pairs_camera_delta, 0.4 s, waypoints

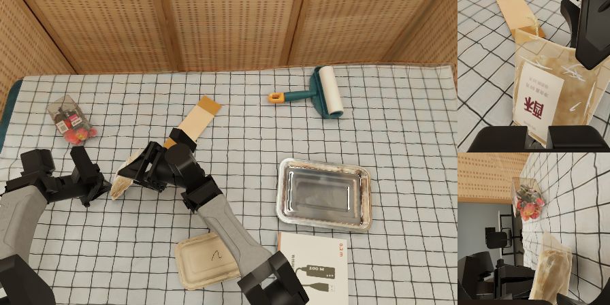R -253 64 814, -87 -21 44, 33 40 86, 56. L -331 99 887, 65 -11 75, 54 76 -36, 0. Camera 871, -1 -37 -93

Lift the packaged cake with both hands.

R: position x=+3 y=+16 z=+35 rotation rx=-2.9 ry=+5.1 rz=-1.4 grip=-4 | L: position x=+17 y=-4 z=-6 rotation rx=+1.4 ry=+0.4 rz=+1.0
